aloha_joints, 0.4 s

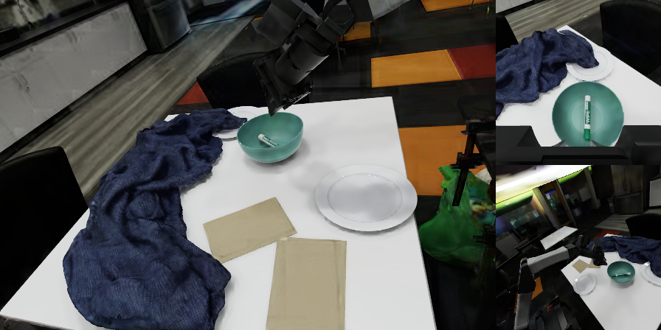R joints 1 131 115 -28 28 31, 588 -53 155, 63 -47 -62, -64 -77 -7, 34. Camera 434 538 470, 33 -74 -59, -94 -24 -22
[0.013, 2.294, 2.007, -0.489, 0.494, 0.535, 0.46]

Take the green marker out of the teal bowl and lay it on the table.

[0.009, 2.386, 2.072, -0.562, 0.535, 0.570, 0.46]
